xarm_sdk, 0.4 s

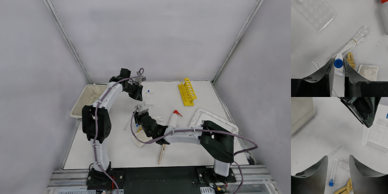R 329 126 151, 90 41 -16, 42 -91 0, 33. L 438 106 163, 27 -66 -70, -71 -63 32, 11. Camera -76 73 802, 63 0 -77, -2 -100 -2
right.set_servo_cartesian([329.4, 125.7, 151.4, 178.7, -81.0, 26.0])
right.set_gripper_position(322)
left.set_servo_cartesian([438.2, 106.1, 163.2, 155.4, -39.4, -32.1])
left.set_gripper_position(109)

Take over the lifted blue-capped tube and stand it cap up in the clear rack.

right.set_servo_cartesian([329.4, 124.8, 145.0, 180.6, -80.4, 23.7])
right.set_gripper_position(327)
left.set_servo_cartesian([502.5, 80.4, 162.1, 169.6, -46.8, -38.7])
left.set_gripper_position(0)
